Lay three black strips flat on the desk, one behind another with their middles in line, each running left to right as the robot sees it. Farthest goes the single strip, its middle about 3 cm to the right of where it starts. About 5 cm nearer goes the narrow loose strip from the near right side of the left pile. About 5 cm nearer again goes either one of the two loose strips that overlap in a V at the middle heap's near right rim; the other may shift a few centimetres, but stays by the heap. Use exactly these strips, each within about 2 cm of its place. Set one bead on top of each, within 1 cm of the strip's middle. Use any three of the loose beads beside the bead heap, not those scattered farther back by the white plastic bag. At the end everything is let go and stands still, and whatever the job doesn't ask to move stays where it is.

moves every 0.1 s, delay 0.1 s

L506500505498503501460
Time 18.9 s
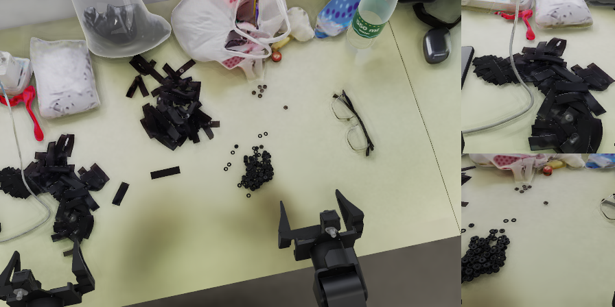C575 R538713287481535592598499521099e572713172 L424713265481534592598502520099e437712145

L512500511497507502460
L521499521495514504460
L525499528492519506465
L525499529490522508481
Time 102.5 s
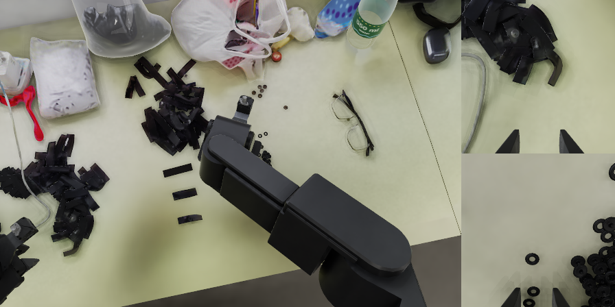C575 R503730307501600501595500470020e550658259 L419711261527593525567501425026e371642184

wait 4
R499501500
hold
hold
hold
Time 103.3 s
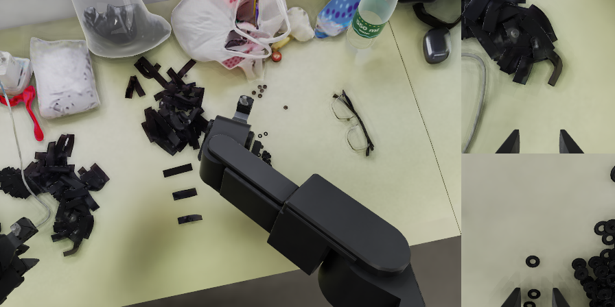C575 R503731307501600501595500470020e550658259 L419711261527593525567501425026e371642184

R500507500
R500509500
R501508499
R501505498
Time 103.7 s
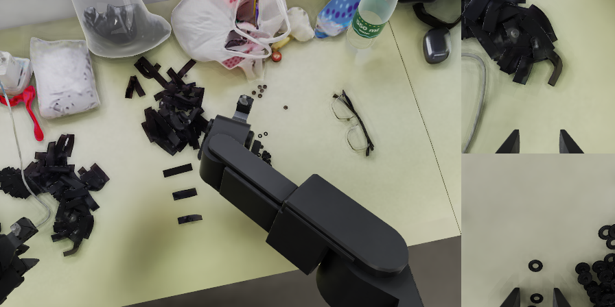C575 R503731307500600501595500470022e550658259 L419711261527593525567501425026e371642184

R502506498
R501504498
R501502498500500500495
R501501498500500500495
R501502498500500499495
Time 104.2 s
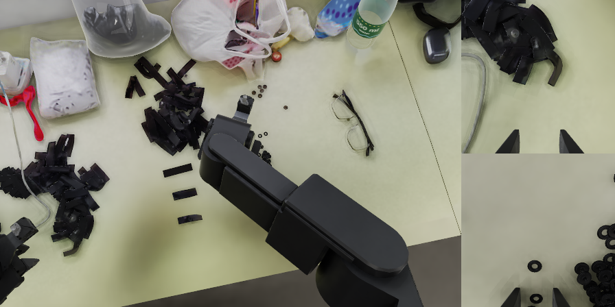C575 R503731307500600501595500469019e550658259 L419711261527593525567501425026e371642184

R502503498499500499495
R502502498499500500495
R500501499500499500495
R501501499500499500495
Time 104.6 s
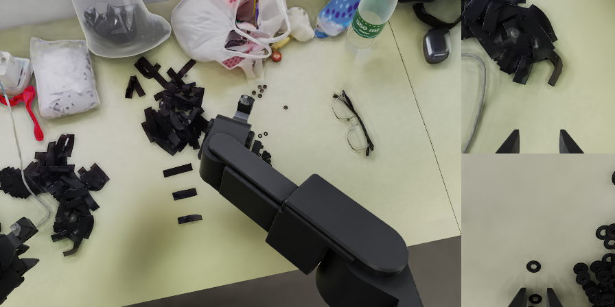C575 R503731307500600501595500469012e550658259 L419711261527593525567501425026e371642184

R501502499500500500495
R502502499
R502502499
R502502499
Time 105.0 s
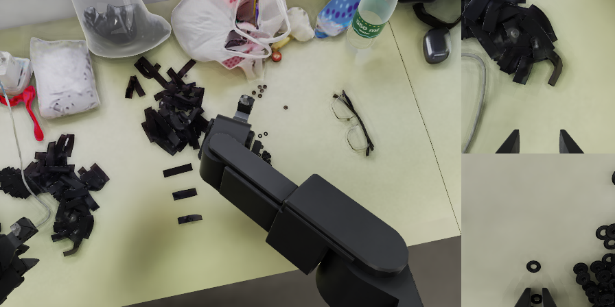C575 R503731307500600501595500469007e550658259 L419711261527593525567501425026e371642184

R502502499
R502502499
R502502499
R501502499
R501502499
R500500500
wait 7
R499492500500498500500
R499484500500496500500
R495477499501485500500
R495472501503477500500
R493473503504474499500
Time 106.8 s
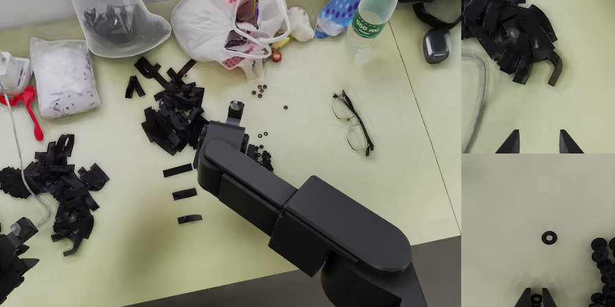C575 R500730303499600497598500482007e551657259 L419711261527593525567501425026e371642184

R488477501504473500500
R486486497503473499500
R489489497503473499500
R491488500503474499500
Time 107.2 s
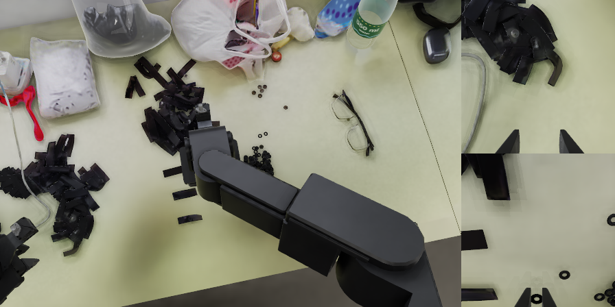C575 R494726299499600498598502522007e553652261 L419711261527593525567501425026e371642184

R491487501503475499500
R490488501504475499500
R489489499504475499500
R486490497503475499500
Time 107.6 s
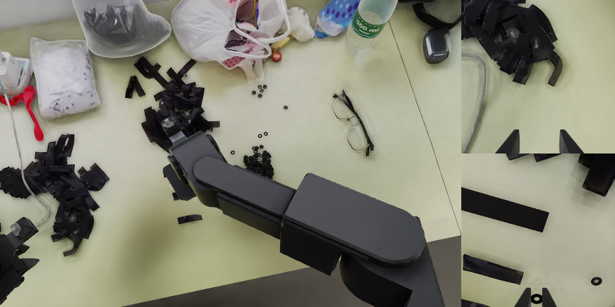C575 R488725295499600498582502557007e552649262 L419711261527593525567501425026e371642184

R483491496503474499500
R484494498503481499500e485484504
R484497499503488500500e483487503
R492498504503494499500
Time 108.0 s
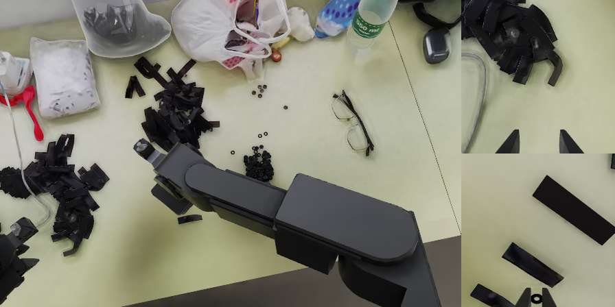C575 R482726290499600498561503579007e549647262 L419711261527593525567501425026e371642184

R499499508
R501499509
R499499507
R498497506
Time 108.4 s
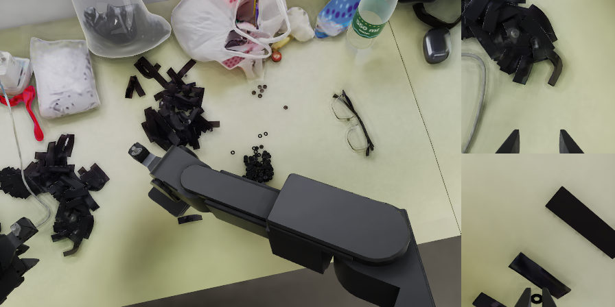C575 R481728291499600499559502581007e547647262 L419711261527593525567501425026e371642184

R498495505
R499495505
R499495505
R499496504
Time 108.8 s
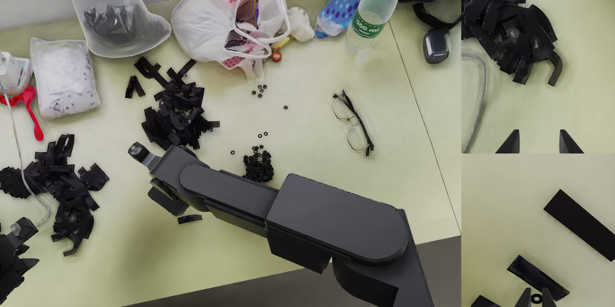C575 R481728291499600499559501581007e546647262 L419711261527593525567501425026e371642184

R499497503
R500497503
R500497503
R500497503
R500498502
hold
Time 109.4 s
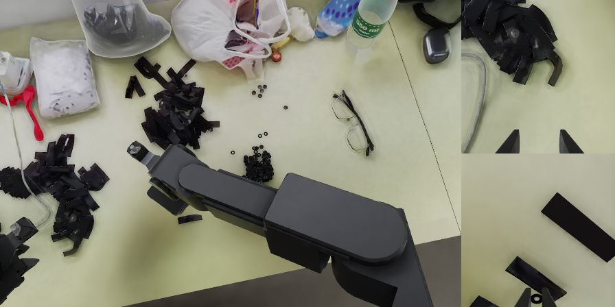C575 R481727292500600500558500581007e546646262 L419711261527593525567501425026e371642184

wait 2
R499503500
R498506500
R498506499
R499507497
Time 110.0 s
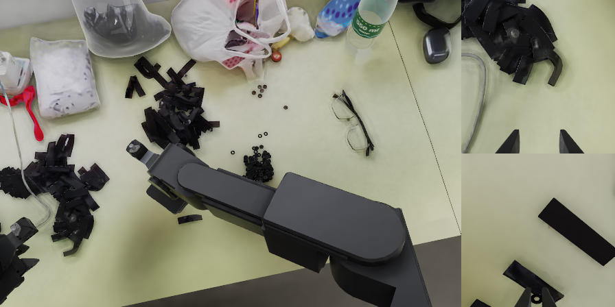C575 R481728293500600501558500581007e545646262 L419711261527593525567501425026e371642184

R501509497
R501508498
R501506497
R501505496
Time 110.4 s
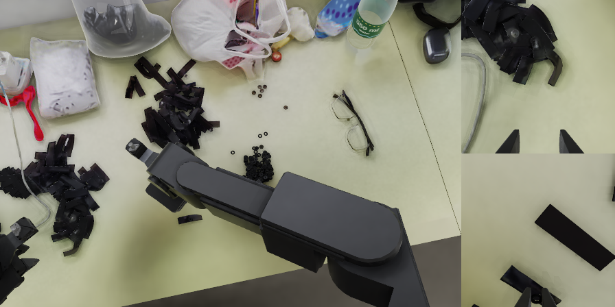C575 R480728294500600501558499581007e545646262 L419711261527593525567501425026e371642184

R501506495
R501506495
R500505495
R501505495
R500504496
R500503498
hold
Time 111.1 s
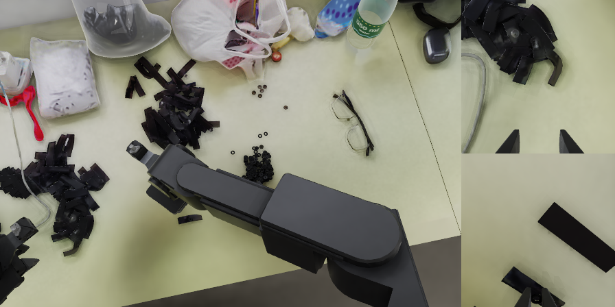C575 R480729293500600501558500581007e545647262 L419711261527593525567501425026e371642184

hold
hold
R500502499
R500503498
R500502498
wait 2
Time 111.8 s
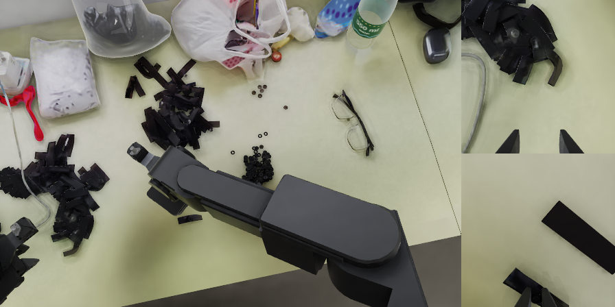C575 R481730292500600500558500581007e545647262 L419711261527593525567501425026e371642184

hold
R500499501500500500515
R500500501500500500515
R500499501500500500510
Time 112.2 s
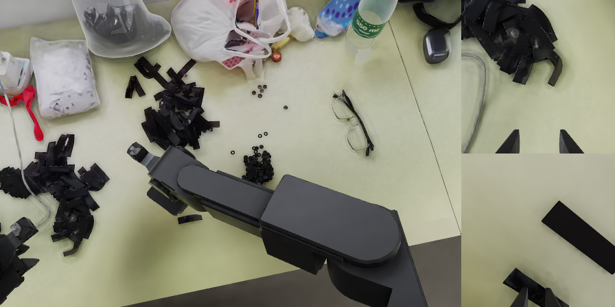C575 R481730292500600500558500581015e545647262 L419711261527593525567501425026e371642184

hold
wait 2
R499492500
R500485500
R510479507500496501500
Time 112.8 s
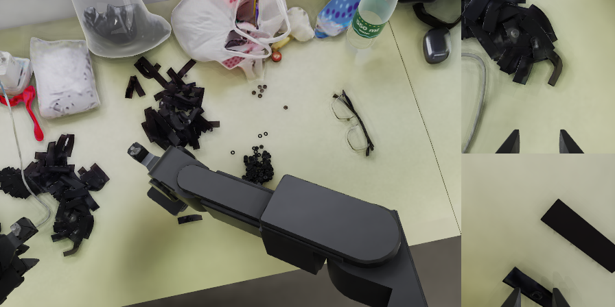C575 R481730291501600500558500581020e545647262 L419711261527593525567501425026e371642184

R521474517501492501500
R540479531502492500500
R549487534502492500500
R546497530502494499500
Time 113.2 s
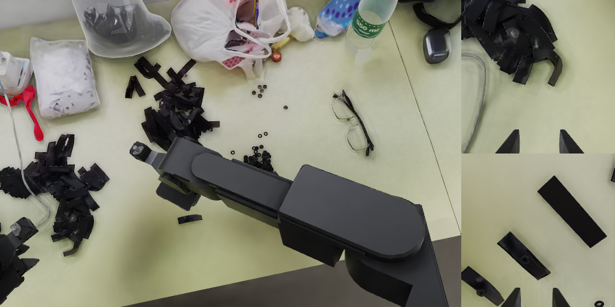C575 R486724294499600498545502589020e551643264 L419711261527593525567501425026e371642184

R541500528502496499500
R529502522
R522504519502501499500
R516505513
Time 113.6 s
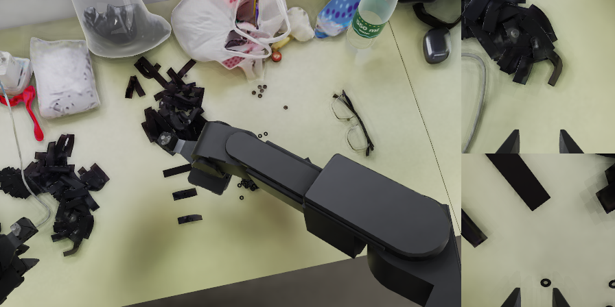C575 R497726300499600499537502593020e556641264 L419711261527593525567501425026e371642184

R512506509
R507505505
R507505504
R506504502
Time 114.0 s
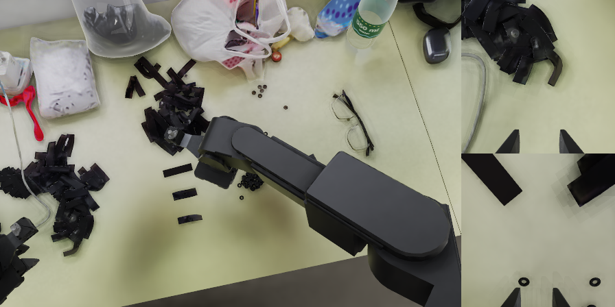C575 R499727303499600500538500592020e556641264 L419711261527593525567501425026e371642184

R505504501
R504503501
R504503501
R503503500
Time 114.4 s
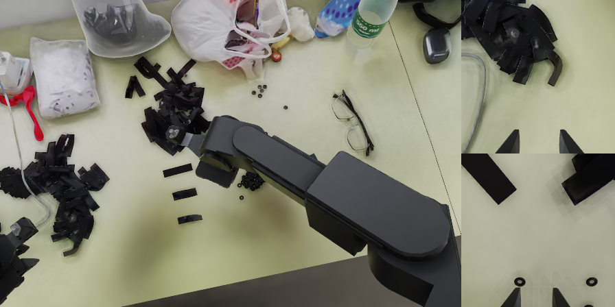C575 R500727304499600500538500592020e556642264 L419711261527593525567501425026e371642184

R503503500
R503502500
R502501500
R502500501
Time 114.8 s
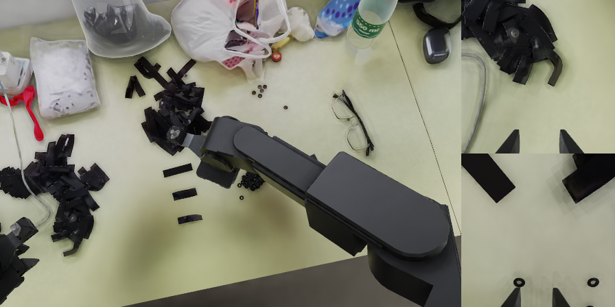C575 R500728304499600500539500592020e556642264 L419711261527593525567501425026e371642184

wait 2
R500501497
R498501493
R498501493
R499502492
R501503493
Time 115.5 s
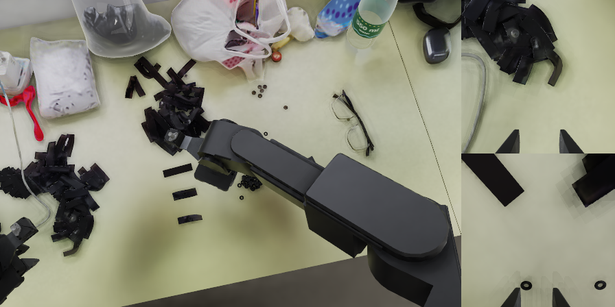C575 R499728303499600501539500592020e556642264 L419711261527593525567501425026e371642184

R501504492
R502506494
R502507497
R503505499
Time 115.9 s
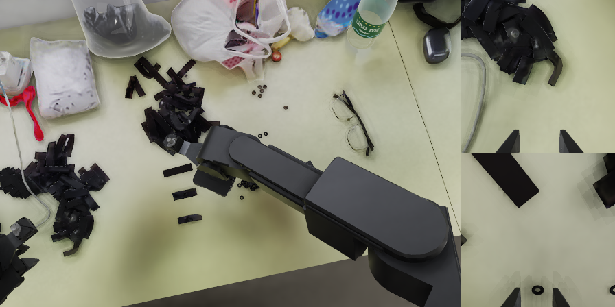C575 R499730300499600500539500592020e557643263 L419711261527593525567501425026e371642184

R502502499
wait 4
R501501500
R502501501
R502501500
hold
R501508500
R502509500
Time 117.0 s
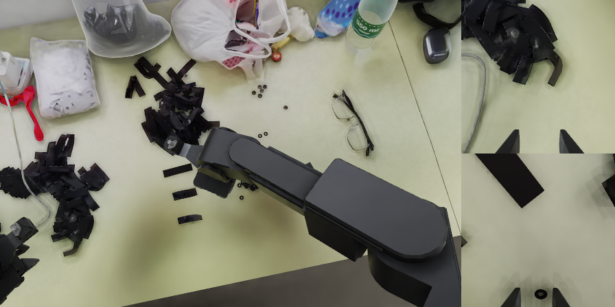C575 R499731300499600500538500592020e557644263 L419711261527593525567501425026e371642184

R502508500
R501505499
R502503499
R502502499
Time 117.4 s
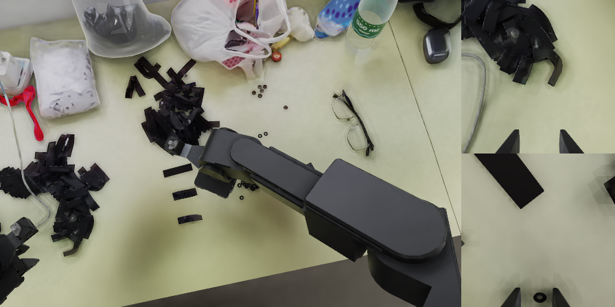C575 R499731300498600500538500593020e557644263 L419711261527593525567501425026e371642184

R500501499500500499495
R500501499500500499495
R500501498500500500495
R499501498499500500495
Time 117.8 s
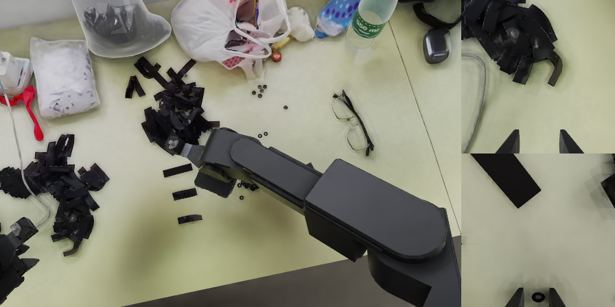C575 R499731300499600501538500592016e557644263 L419711261527593525567501425026e371642184

R500501499499500499495
R500502499500500500495
R500501500500500500495
R499501499
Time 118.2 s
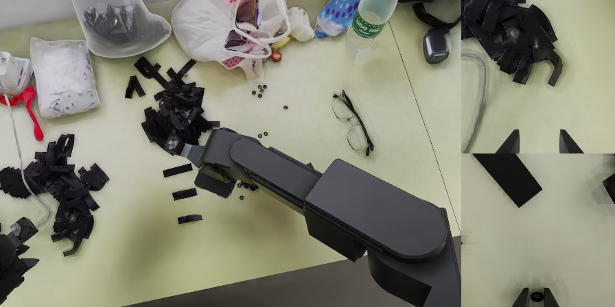C575 R499731300499600501538500592008e557644263 L419711261527593525567501425026e371642184

hold
hold
hold
hold
hold
hold
R501500500
R500500500
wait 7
R500493500
R500485500
R487477502
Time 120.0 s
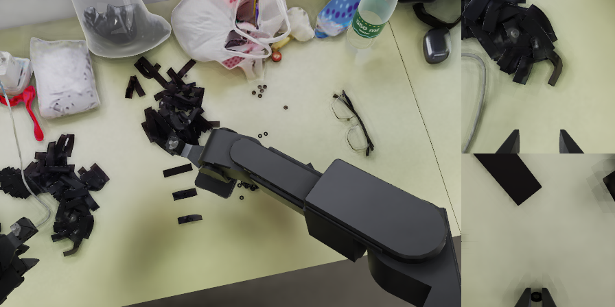C575 R500731300500600500539500592007e556644263 L419711261527593525567501425026e371642184

R476471505
R460471512502499502500
R443476512502498503500
R445485510502499503500
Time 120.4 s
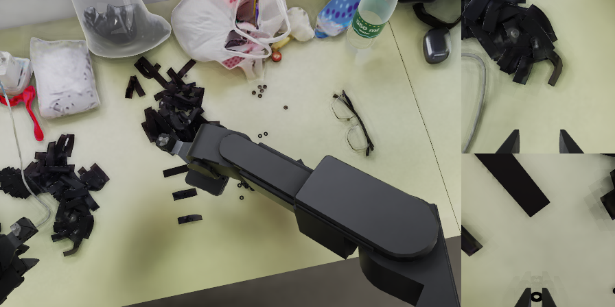C575 R493727300502600498539501592007e551642263 L419711261527593525567501425026e371642184

R457489510
R474494511
R483498511
R489500507
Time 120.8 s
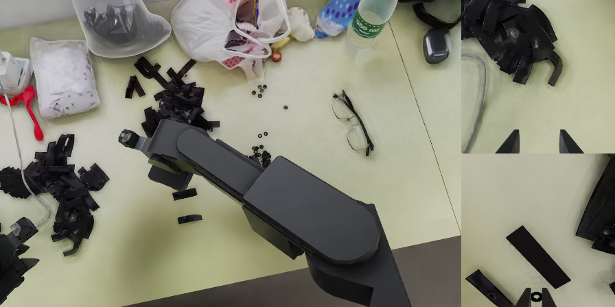C575 R480726302501600500538500593007e536643262 L419711261527593525567501425026e371642184

R491502502
R494503499
R494502498
R492499498
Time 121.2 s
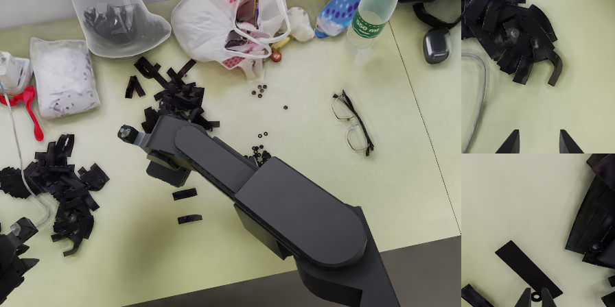C575 R479728304501600500539500592007e533643261 L419711261527593525567501425026e371642184

R491497498
R492497498
R492497498
R492497498
R492497498
R493497498
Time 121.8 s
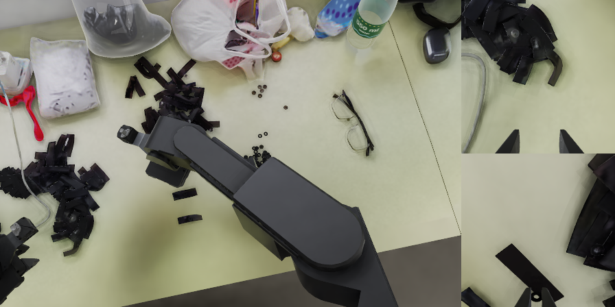C575 R478728304500600500539500592007e533644261 L419711261527593525567501425026e371642184

R497498500
R499498501
R499498501
R499498501
R499498501
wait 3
R500502500
R501505499
R502506499
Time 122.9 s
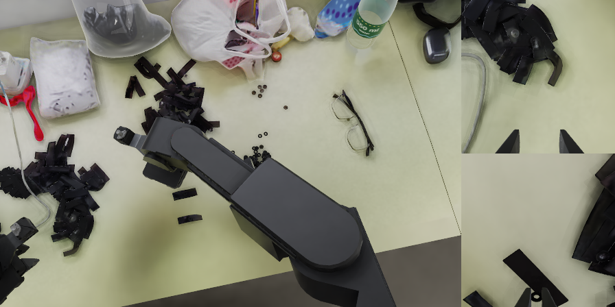C575 R477728304500600500538500592007e532644261 L419711261527593525567501425026e371642184

R502508498
R503511497
R502510497
R501507497
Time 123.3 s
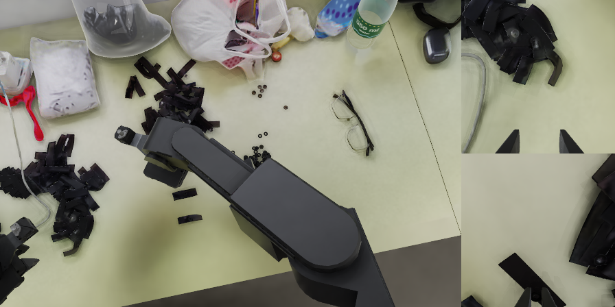C575 R477729304499600501538500592007e532644261 L419711261527593525567501425026e371642184

R501505498
R502504498
R502504497
R502504498
R502504498
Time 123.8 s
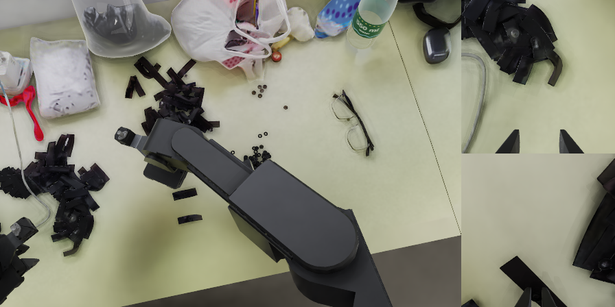C575 R477730304499600500539500592007e531645260 L419711261527593525567501425026e371642184

R502502499
hold
hold
hold
R502500501500500499518
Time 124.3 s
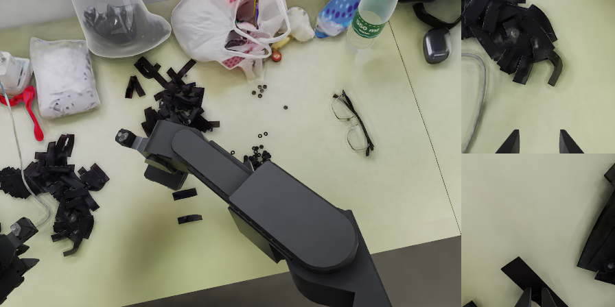C575 R477730303499600500538500592007e531645260 L419711261527593525567501425026e371642184

R501500501500500500518
R500500501500500500512
hold
hold
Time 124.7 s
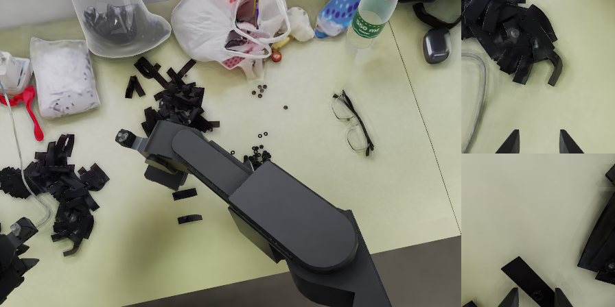C575 R477731303500600500538500592023e531645260 L419711261527593525567501425026e371642184

hold
R499492500
R499483499
R504470498503499507500
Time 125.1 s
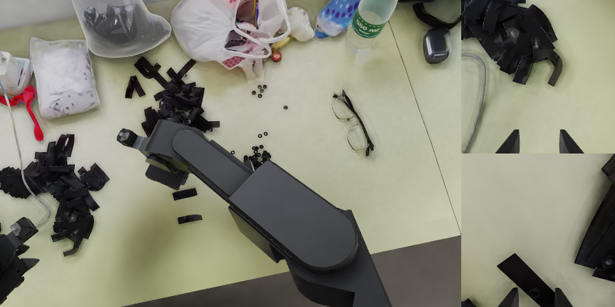C575 R478730303501600500539500592023e534645261 L419711261527593525567501425026e371642184

R512458498505498514500
R533460494508496521500
R541471486510495526500
R544481474509493527500
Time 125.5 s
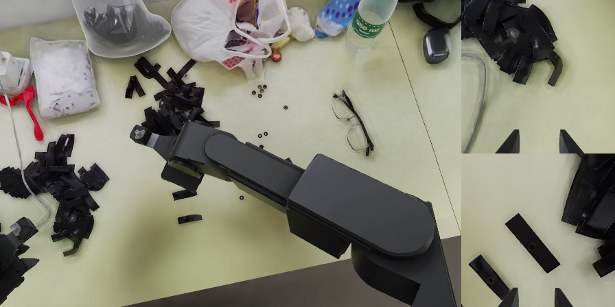C575 R485720302480598509537499593023e556641263 L419711261527593525567501425026e371642184

R541487469507493526500e592515474
R535492469505494522500e573516471
R531492474504496520500
R525489485505497513500
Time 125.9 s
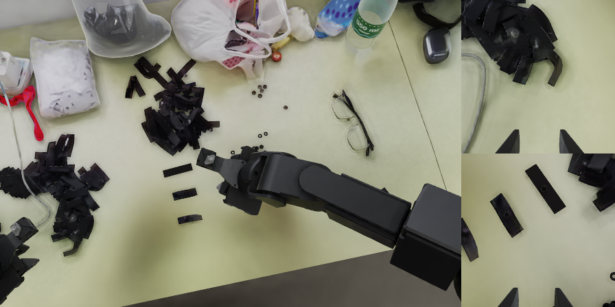C575 R501716293447583516530501595023e589644256 L419711261527593525567501425026e371642184

R521490491503499509500
R512493493502499506500
R511495494501499504500
R508495496
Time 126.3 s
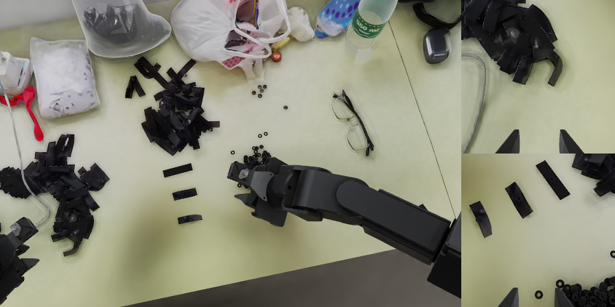C575 R507714290437576518528500596023e600644250 L419711261527593525567501425026e371642184

R508496498
R505496499
R503497499
R503497500
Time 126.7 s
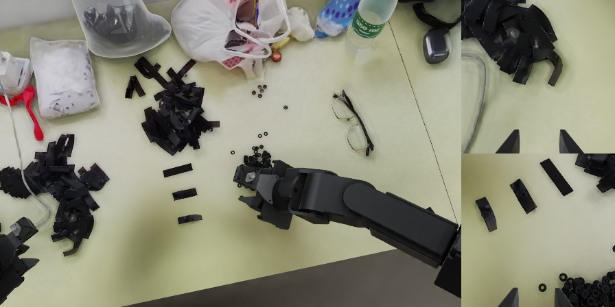C575 R509713289437575517527501596023e602644249 L419711261527593525567501425026e371642184

R503497501
R503498501
hold
hold
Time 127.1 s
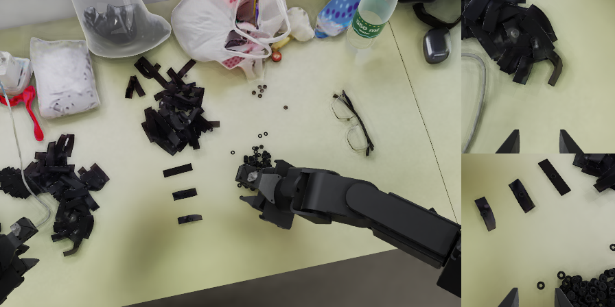C575 R510713289436575518528500596023e603644248 L419711261527593525567501425026e371642184

hold
hold
hold
hold
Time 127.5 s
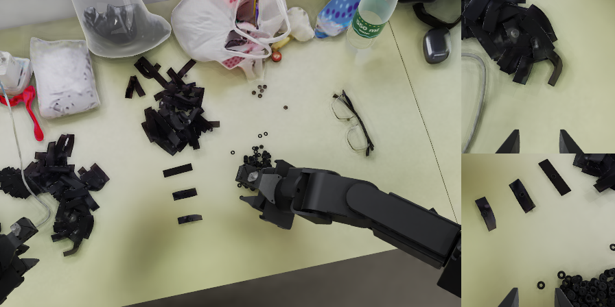C575 R510713289436575518528500596023e603644248 L419711261527593525567501425026e371642184

hold
hold
hold
hold
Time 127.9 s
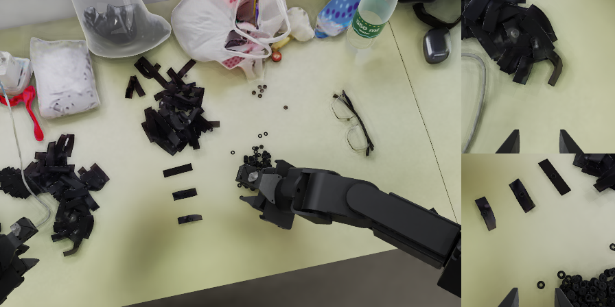C575 R510713289436575518528500596023e603644248 L419711261527593525567501425026e371642184

hold
hold
hold
hold
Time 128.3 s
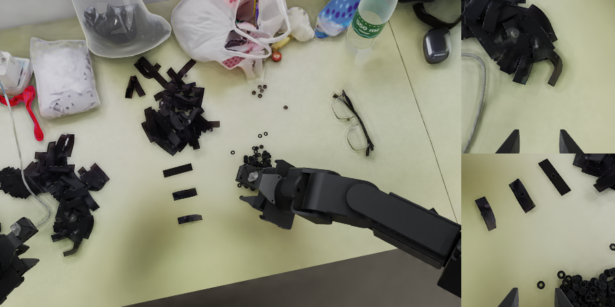C575 R510713289436575518528500596023e603644248 L419711261527593525567501425026e371642184

done
